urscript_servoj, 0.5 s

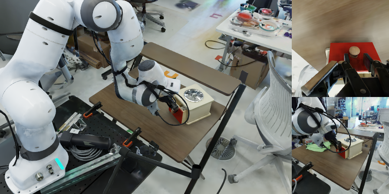R joints -2 38 -15 -132 -19 198 26, 579 -141 79, 42 -14 -90, 31 95 0, 35. Camera -147 -630 939, 54 50 -67, 68 -73 0
servoj([-0.0321, 0.6619, -0.2590, -2.3124, -0.3289, 3.4505, 0.4553])
rq_move(153)

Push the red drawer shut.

servoj([-0.1071, 0.6957, -0.1939, -2.2022, -0.3540, 3.3568, 0.4543])
